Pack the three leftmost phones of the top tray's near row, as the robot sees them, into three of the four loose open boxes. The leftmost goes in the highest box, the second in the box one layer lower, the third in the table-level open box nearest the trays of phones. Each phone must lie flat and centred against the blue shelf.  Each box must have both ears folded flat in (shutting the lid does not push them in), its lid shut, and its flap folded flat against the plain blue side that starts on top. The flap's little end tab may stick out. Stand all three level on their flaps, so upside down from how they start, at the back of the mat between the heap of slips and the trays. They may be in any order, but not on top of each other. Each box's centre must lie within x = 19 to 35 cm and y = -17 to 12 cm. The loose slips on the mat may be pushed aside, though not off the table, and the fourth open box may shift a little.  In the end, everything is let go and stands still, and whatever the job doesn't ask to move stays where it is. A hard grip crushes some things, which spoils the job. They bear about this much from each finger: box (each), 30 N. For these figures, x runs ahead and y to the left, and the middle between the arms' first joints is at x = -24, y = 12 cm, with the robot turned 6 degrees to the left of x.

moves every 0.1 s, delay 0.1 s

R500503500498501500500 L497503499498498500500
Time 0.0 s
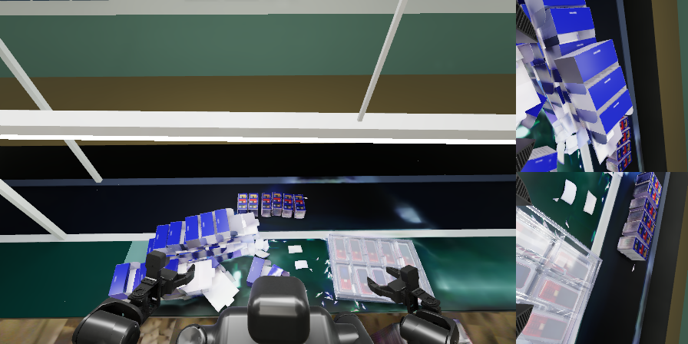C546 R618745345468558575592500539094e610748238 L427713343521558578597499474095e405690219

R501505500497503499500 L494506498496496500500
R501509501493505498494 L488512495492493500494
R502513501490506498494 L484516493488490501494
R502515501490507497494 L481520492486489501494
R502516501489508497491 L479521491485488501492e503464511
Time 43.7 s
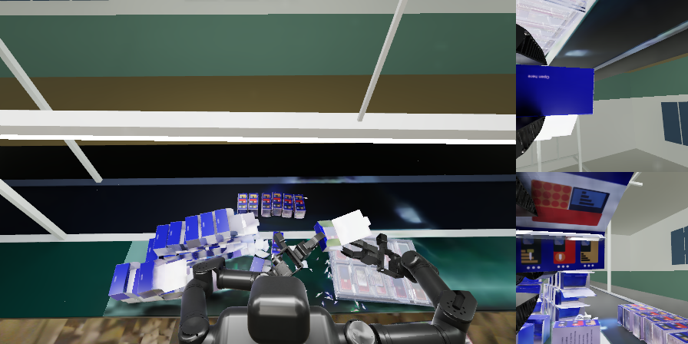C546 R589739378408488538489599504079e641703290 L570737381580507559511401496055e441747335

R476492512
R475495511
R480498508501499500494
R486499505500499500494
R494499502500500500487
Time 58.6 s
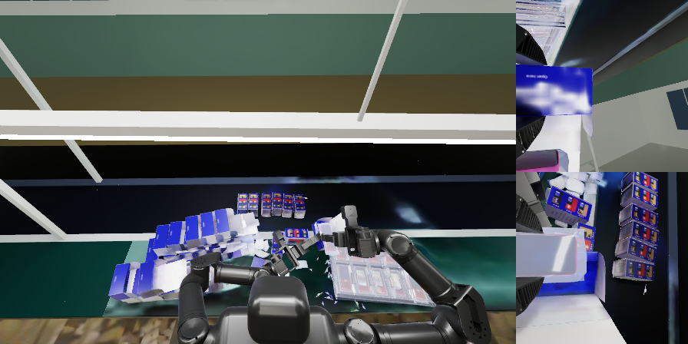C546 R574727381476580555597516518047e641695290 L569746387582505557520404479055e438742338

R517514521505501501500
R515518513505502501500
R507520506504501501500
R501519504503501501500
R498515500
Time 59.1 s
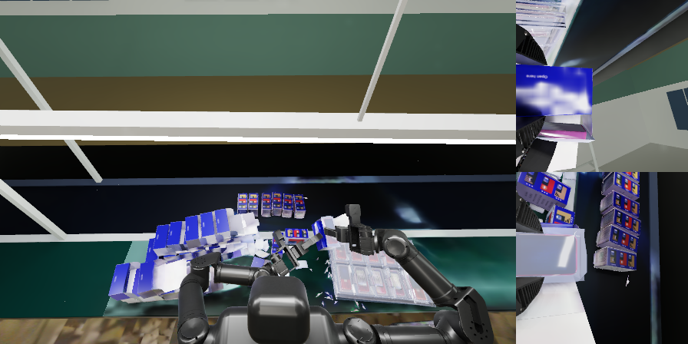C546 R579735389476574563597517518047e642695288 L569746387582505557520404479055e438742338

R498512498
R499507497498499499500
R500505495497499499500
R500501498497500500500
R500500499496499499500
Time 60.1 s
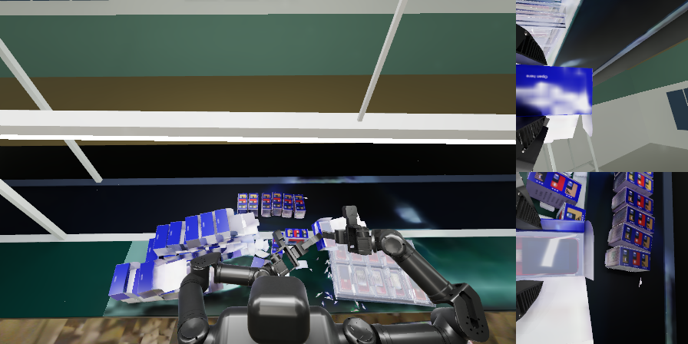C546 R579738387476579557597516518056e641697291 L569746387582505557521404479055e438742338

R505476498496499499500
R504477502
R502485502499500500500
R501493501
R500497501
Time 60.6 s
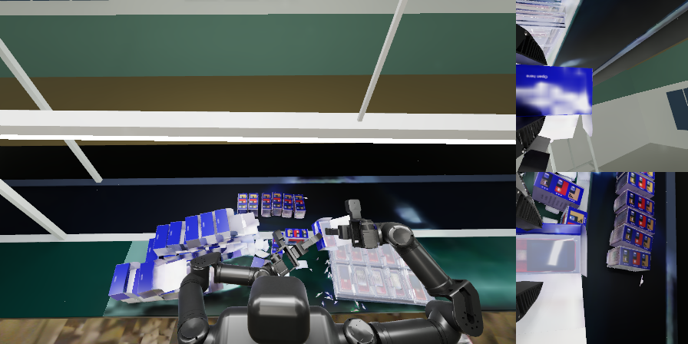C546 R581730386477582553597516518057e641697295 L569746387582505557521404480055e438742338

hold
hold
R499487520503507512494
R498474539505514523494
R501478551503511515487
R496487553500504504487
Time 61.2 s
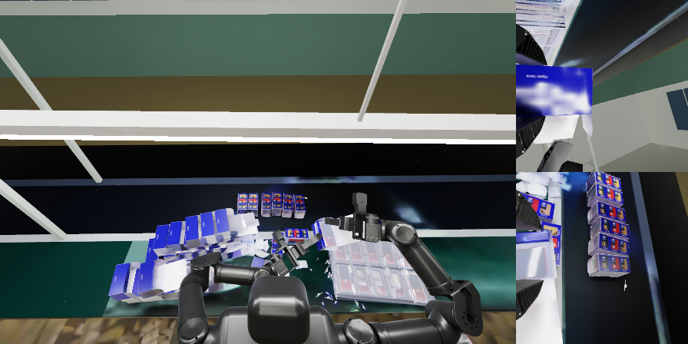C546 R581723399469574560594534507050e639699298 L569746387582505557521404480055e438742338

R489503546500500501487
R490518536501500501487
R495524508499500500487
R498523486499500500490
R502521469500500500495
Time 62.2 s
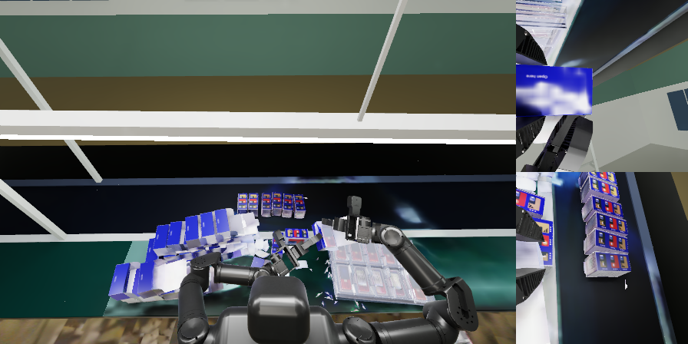C546 R578735400468573561593535507029e641699293 L569746387582506557521404480055e438742338

R505494478
R510483460
R514480449
R513484445
R511498442
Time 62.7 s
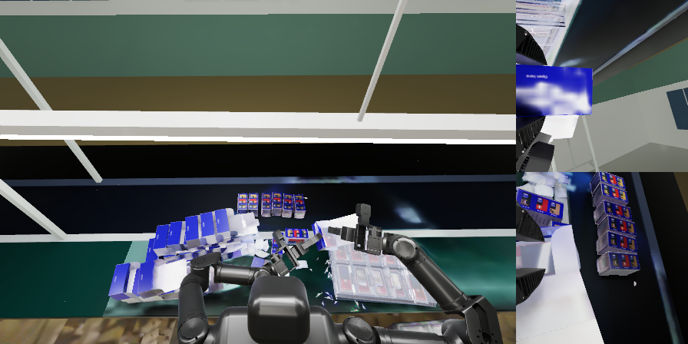C546 R583729381468573560593535507029e641691275 L569746387582505557520404479055e438742338

R508509442e487486431
R505520451e486496442
R502524460
R498527481
R494528499
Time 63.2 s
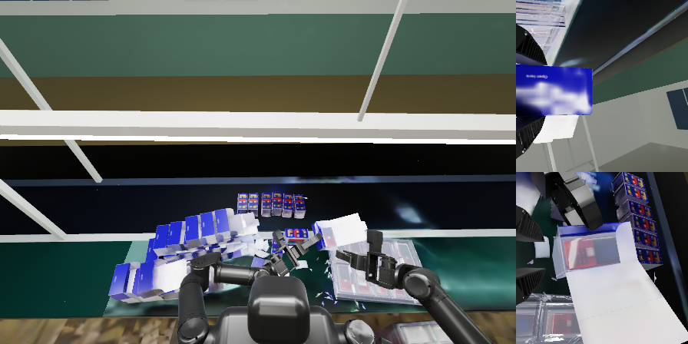C546 R585738360469573560594534507029e637686253 L569746387582505557520404479055e438742338

R491515522
R490502536
R492495545
R493496544
R495499530
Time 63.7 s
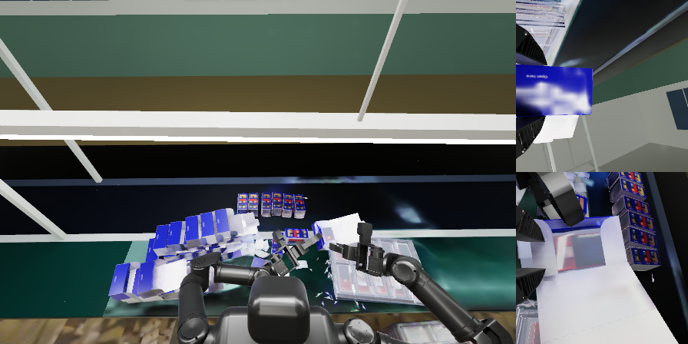C546 R581741376468574560594535507029e641689266 L569746387582505557521404480055e438742338

R497501517
R502500498
R505497486 L501498498
R510497472499499506500 L501498499
R511498464499497511500
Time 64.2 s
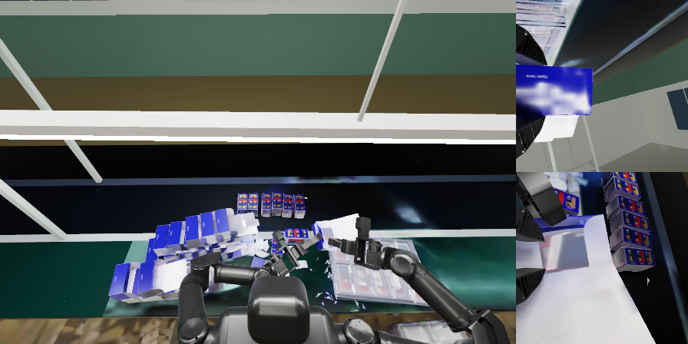C546 R581739374464572559592539509029e641690267 L569746387582505557520404479055e438742338

R516504465498496518500 L500498500499500500500
R512507469497494525500 L500497498497500499500
R516510478495495528505 L500493497496500498500
R516511485494495529505 L500493496496500498500
R516514493493496529514 L500493495496500497500
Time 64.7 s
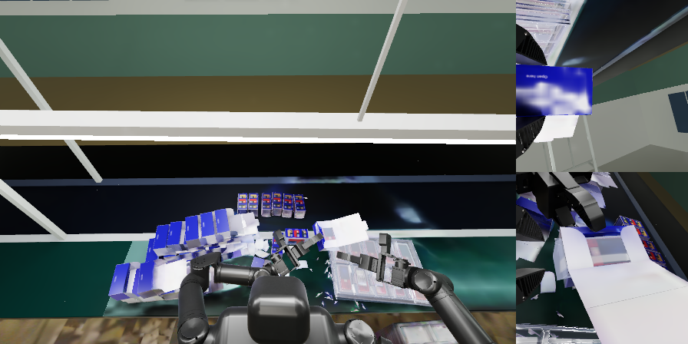C546 R587742360430551550565575515032e638689255 L570743385582506556518403483055e438742338

R515516498493496529512 L500494495495500497500
R515517500493496529519 L500494495495500498500
R515518499493496529513 L500493496495500498500
R513515508493497528521 L501493495495500497500e502506496
R510511517493498526516 L501493495495500497500e502507496
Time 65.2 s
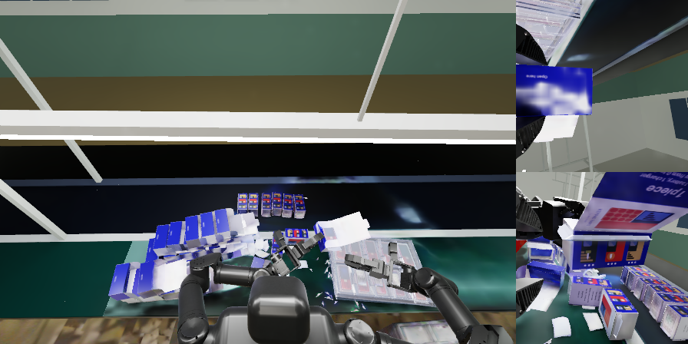C546 R593747360409511540516598510055e642696270 L570740383583507556514401491055e438742337

R503501530495499521522 L501495495496500498500
R498493538495499517515 L501495496496500498500
R491481535497499510512 L501497497497500499500
R488476529499500505506 L501498498
R484478521
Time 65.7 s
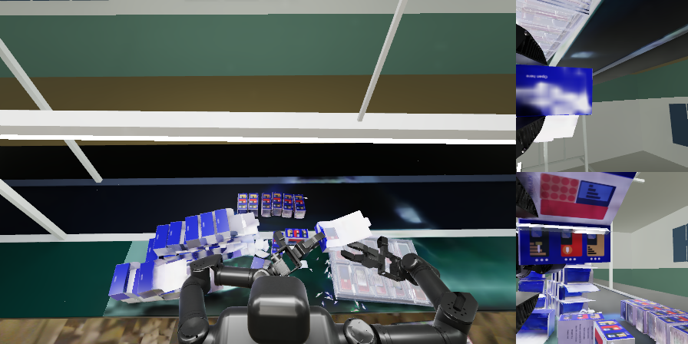C546 R591741376408489538489599503078e641703289 L571738381583508555512401496055e439744336

R478486516
R475492512
R474495511
R481497508500499500494
R487498505500499500494
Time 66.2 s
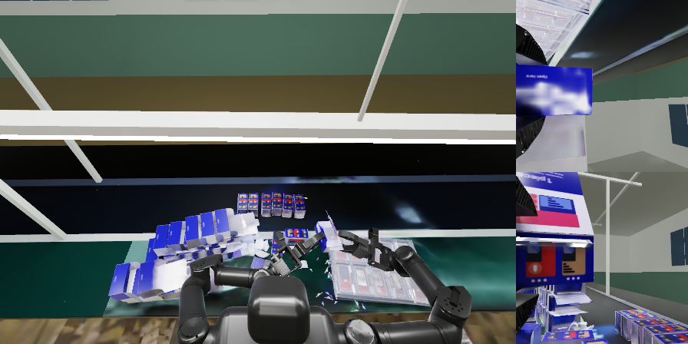C546 R580738382408488538489599503078e641704293 L571738381583508555512401497055e439744336

R494498503501500500487
R497499501501500500487
R499499500500500500487
R500499500500500500487
R500499500500500500487
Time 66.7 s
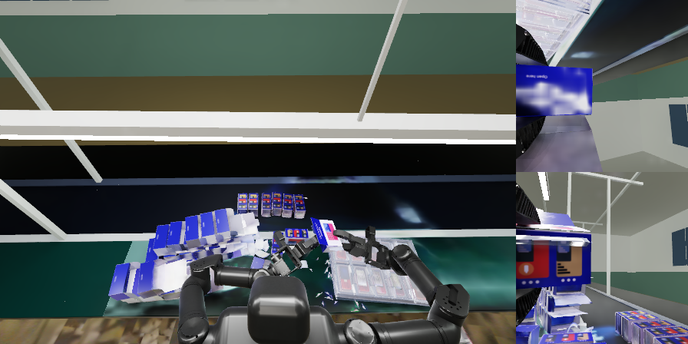C546 R579737383408488538489599504064e641704293 L571738381583508555512401497055e439744336

R499499500500500500494
R499499500500500500494
R500499500500500500494
R500500500500500500504 L500501500500500500514
L499501500500500500511
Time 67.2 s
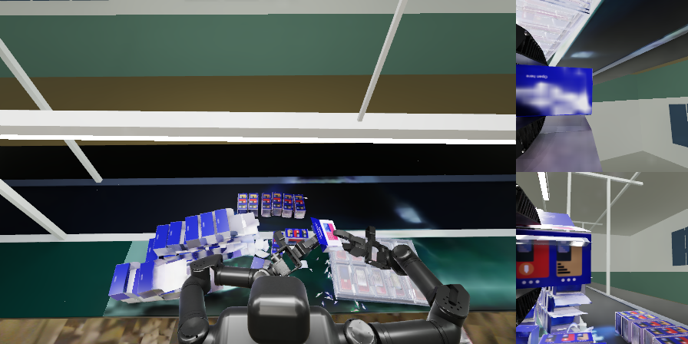C546 R579737383408488538489599504064e641704293 L571738381583508555512401497056e438744336

L490500500500500500511
L482497501500499499505
R502499501501500495500 L469496501500499499511
R503497500501500490504 L460497498500499500510
R504489500503501484504 L453495497500499500512
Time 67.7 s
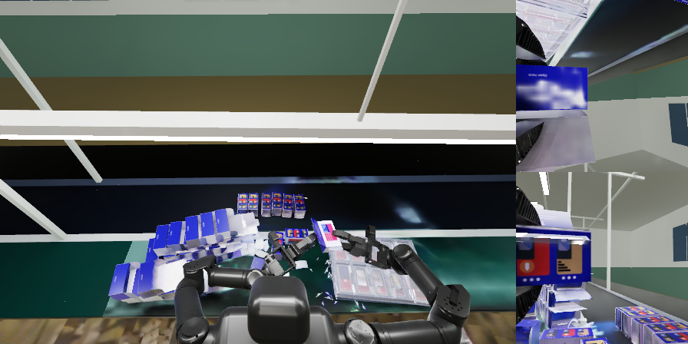C546 R579738383407496538497600504059e641703292 L560737381583508556511401497072e430743334

R504486500504501479504 L454492494500500500507
R504482500505501478500 L473474497
R502481500505501478500 L493458498
R500484500504500483500 L518459502
R499486499504500488500 L533474506
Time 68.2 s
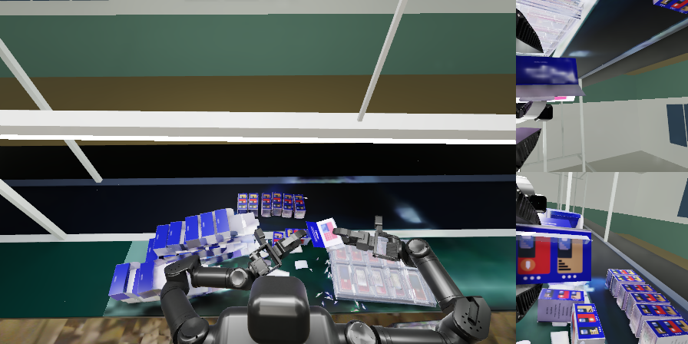C546 R581733383413529540535593509058e642699285 L551724379583508556511401497079e421739333

R499493499502500494500 L535500507
R499495500 L530517508
R499498500 L512538507
L496548504
L495554505
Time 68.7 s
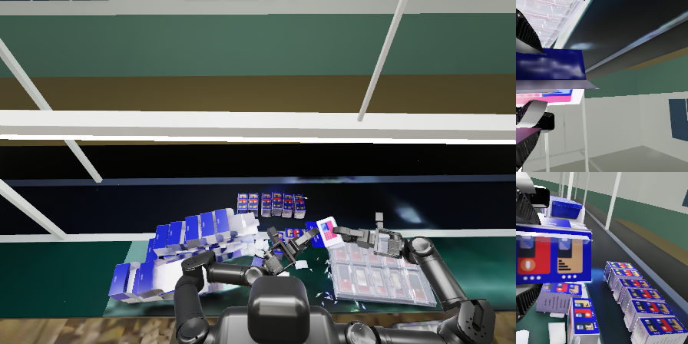C546 R581731383415533541540591510058e642698283 L562732381583506555510401495079e433741336

L503551505
L514536506
L520524506
L517510504
L510507503
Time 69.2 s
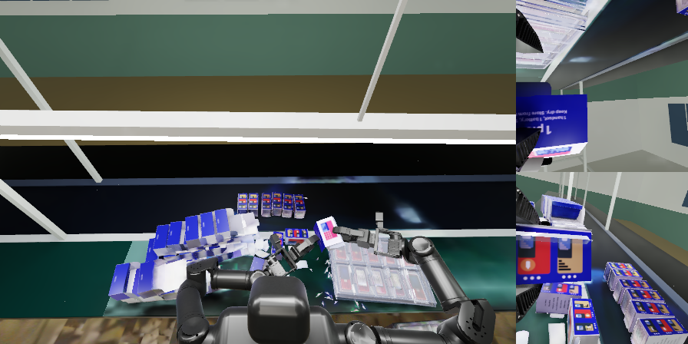C546 R581731383415533541540591510058e642698284 L568747383583507555511401496079e435746334

L504504502
L501503502
L499503502
L499502501
L499502501
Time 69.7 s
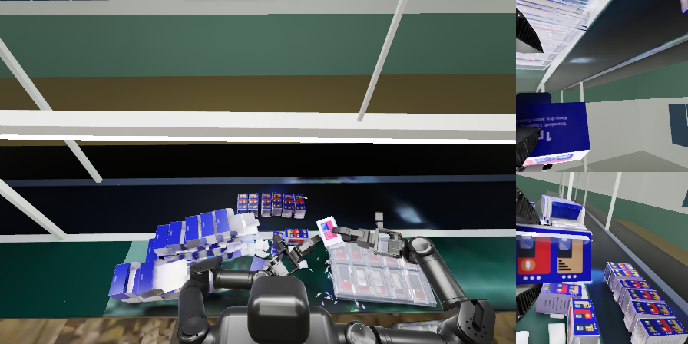C546 R581731383415533541540591510058e642698283 L570748383583507556511401496079e435746333

L499502501
L499502501
L499502501
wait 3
L492498496
L485496492
R499506500500501495500 L473487484
R498511500500502491500 L464479478
R496522497500503483500 L463471478
R495532496499504476500 L466467480
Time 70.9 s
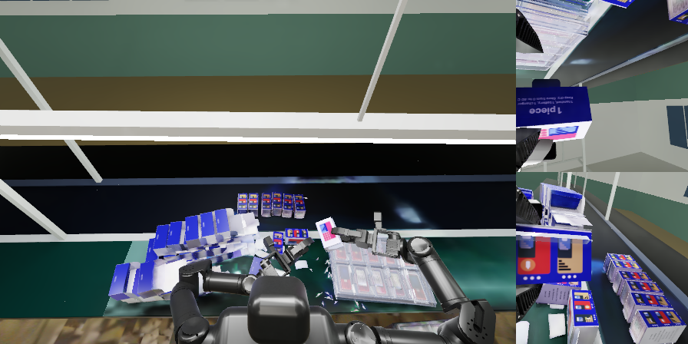C546 R581736383422544543553585508058e642698282 L556742376582509556512401498079e426745331

R491539490498504473500 L477472487
R490543487498505472500 L487481493
R489546486498504471500 L495490497
R489548487498504471500 L498494499
R488550494498504471500 L499497500
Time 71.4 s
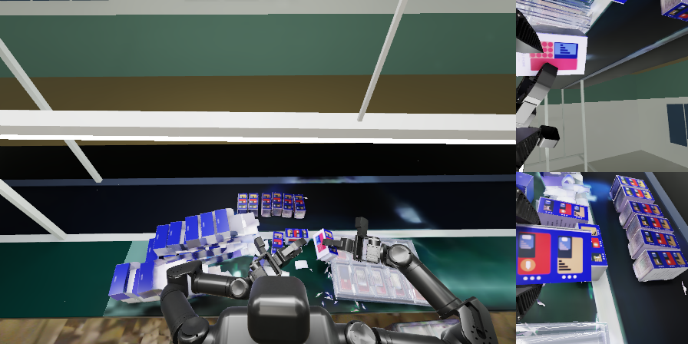C546 R578758380459578548588547499058e642699283 L549734372583508556512401497079e418742329

R488550499499504471500 L500498500
R488548507500503474500 L500498500
R489546512500503476500 L500497500
R493541511500503483500 L500498500
R495536507500502490500
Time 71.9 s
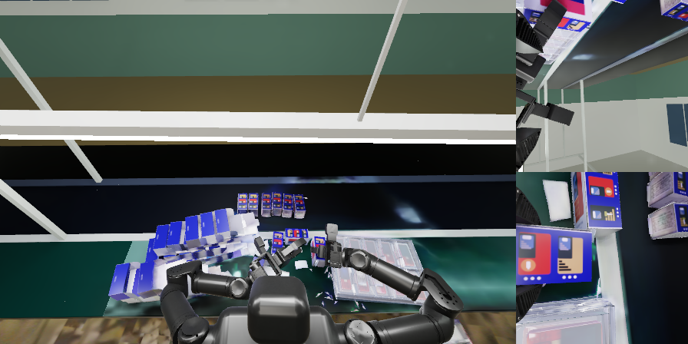C546 R573780385500587550600505492058e638705301 L549734372583508556511401497079e418742329

R501527503499502494500
R501519499
R503509500500500499509
R502505499
R502503499500500500514
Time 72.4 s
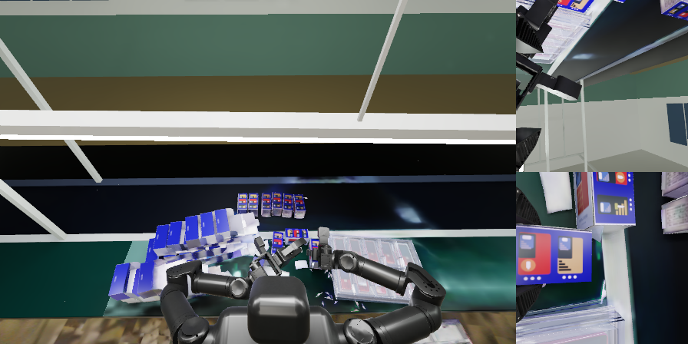C546 R573787386504587550600500491059e636710307 L549734372583508556511401497079e418742329

R502502499500500499509
R503502499500501499508
R502502499
R502502498
R501502499
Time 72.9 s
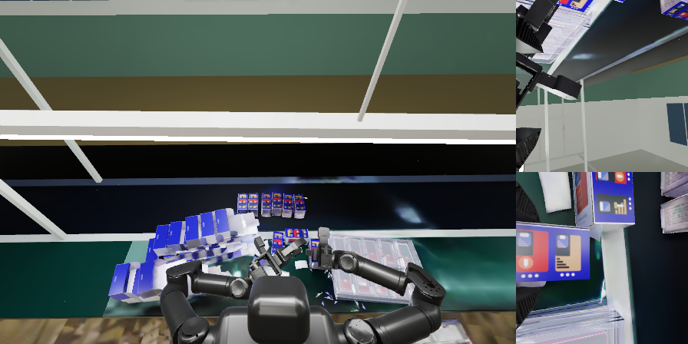C546 R573788386505587550600500490068e636710307 L549734372583508556511401497079e418742329

hold
hold
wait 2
R500493498
R499486497
R498469494
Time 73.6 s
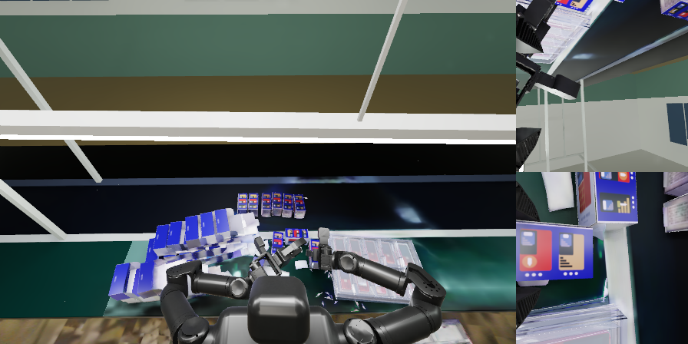C546 R573786385505587549599500490068e636709306 L549734372583508556511401497079e418742329

R497457491
R496449489
R497448487
R498459490
R499471494
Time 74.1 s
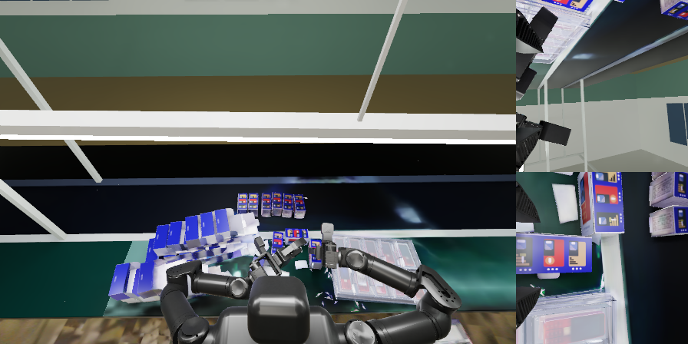C546 R572765379505587549599500490068e638703302 L549734372583508556511401497079e418742329

R499486497
R500494500
hold
hold
hold
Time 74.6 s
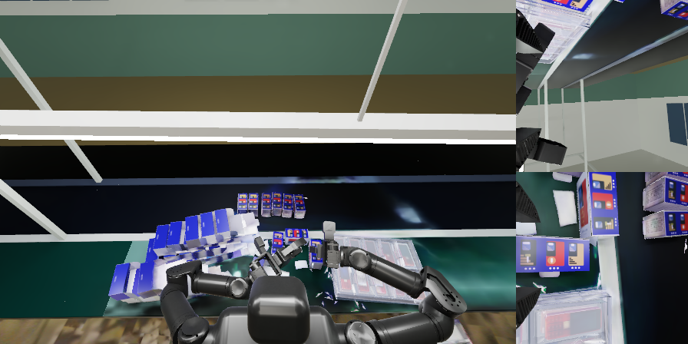C546 R572762378505587549600500490068e639702301 L549734372583508556511401497079e418742329

hold
hold
hold
hold
hold
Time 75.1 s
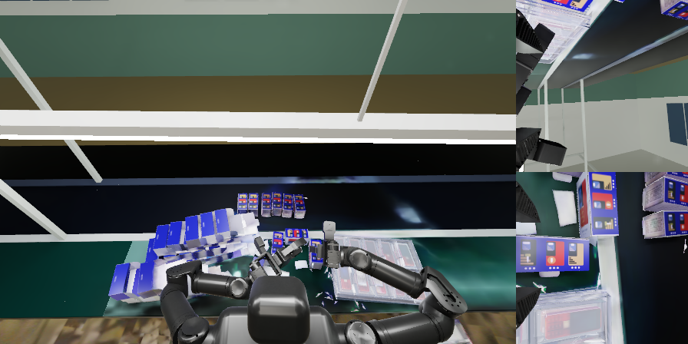C546 R572762378505587550600500490068e639702301 L549734372583508556511401497079e418742329

hold
hold
hold
hold
hold
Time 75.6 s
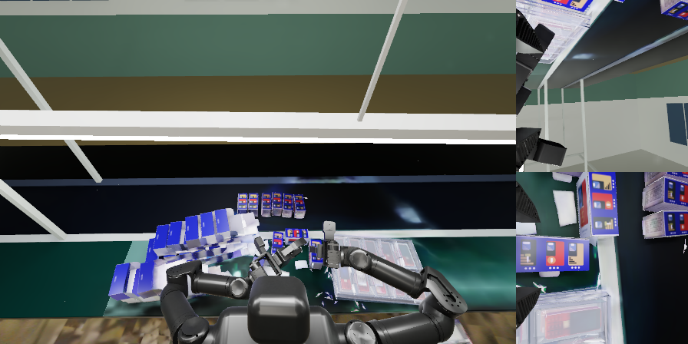C546 R572761378505587550600500490068e639702301 L549734372583508556511401497079e418742329

done
